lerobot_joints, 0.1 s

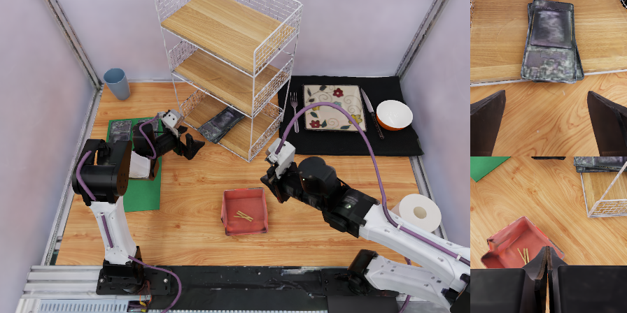R joints 50 56 40 -7 -1 1, 219 -49 209, 59 70 -40, 77 -64 0, 0. L joints -3 116 45 55 42 6, 454 171 62, 68 -70 -21, -70 -71 8, 86. Camera -162 5 971, 51 2 -86, 1 -100 -2
{"right_j1.pos": 49.9, "right_j2.pos": 56.1, "right_j3.pos": 40.3, "right_j4.pos": -7.4, "right_j5.pos": -0.6, "right_j6.pos": 0.5, "right_grip.pos": 0, "left_j1.pos": -2.8, "left_j2.pos": 115.9, "left_j3.pos": 45.3, "left_j4.pos": 54.8, "left_j5.pos": 41.8, "left_j6.pos": 6.4, "left_grip.pos": 99}

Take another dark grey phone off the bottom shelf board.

{"right_j1.pos": 49.9, "right_j2.pos": 56.1, "right_j3.pos": 40.3, "right_j4.pos": -7.4, "right_j5.pos": -0.6, "right_j6.pos": 0.5, "right_grip.pos": 0, "left_j1.pos": -4.5, "left_j2.pos": 118.0, "left_j3.pos": 49.1, "left_j4.pos": 57.8, "left_j5.pos": 44.8, "left_j6.pos": 7.1, "left_grip.pos": 100}
